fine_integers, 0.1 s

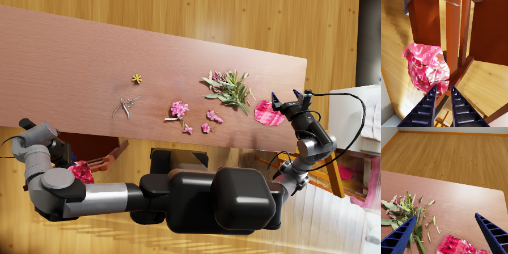R 438 -329 232, 78 19 -60, 24 -97 0, 103. L 23 572 67, -48 -17 -86, 82 28 -51, 26. Camera 276 234 1141, -4 -17 -98, 11 -98 16
43792,-32905,23223,-26956,-3284,-13488,10340,2256,57167,6691,-16111,-22512,6174,2550

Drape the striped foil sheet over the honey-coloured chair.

43792,-32905,23223,-26956,-3284,-13488,10340,2256,57168,6691,-16111,-22520,6188,2572
